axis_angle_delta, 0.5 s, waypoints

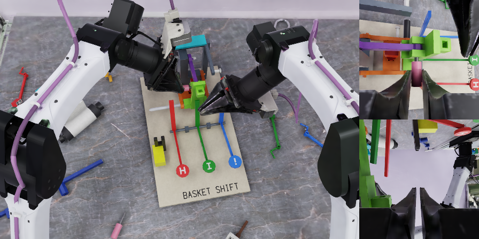R 354 -46 166, -25 66 -71, -96 -27 9, 5. L 422 14 166, 0 -84 -54, -94 -18 28, 14. Camera 5 6 868, 42 1 -91, 0 -100 -1

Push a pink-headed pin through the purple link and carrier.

right position: -0.1 0.2 0.2; rotation: -0.18 0.06 -0.98 0.3; gripper: 0.5
left position: -0.4 -0.1 -0.2; rotation: 0.27 0.90 -0.35 0.8; gripper: 2.9
